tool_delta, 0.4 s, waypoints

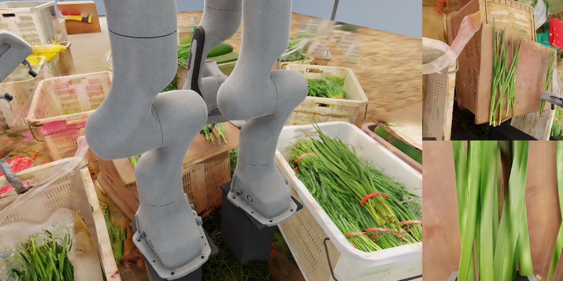R -21 549 917, 0 100 0, 97 0 26, 25. L -518 259 673, 47 82 33, 67 -57 48, 78. Camera 603, 0 55 84, 100 0 0

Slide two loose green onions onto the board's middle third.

R494442506500500480499 L500500500
